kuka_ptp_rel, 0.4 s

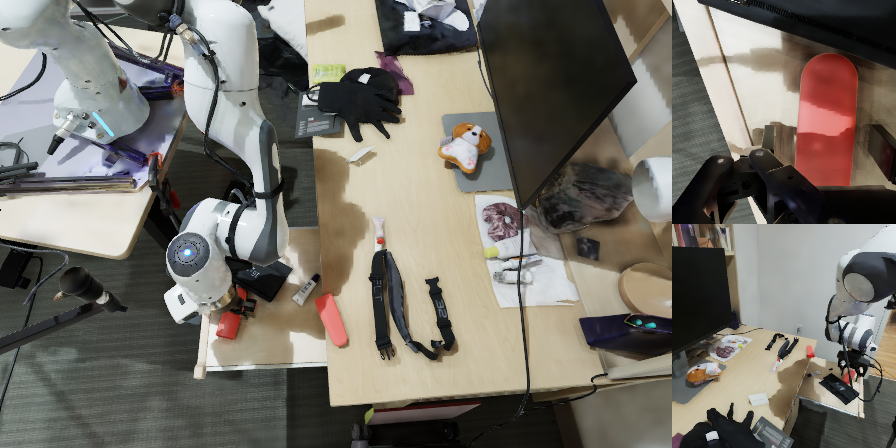R joints -2 62 -38 -114 74 146 -1, 358 -393 -55, -1 0 -100, 100 -2 -1, 68. Camera 638 -613 919, -8 44 -89, 98 18 0

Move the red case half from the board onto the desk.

PTP_REL {A1 -0.31, A2 -0.09, A3 0.28, A4 0.07, A5 -0.27, A6 0.23, A7 0.10}
GRIP(68.3)
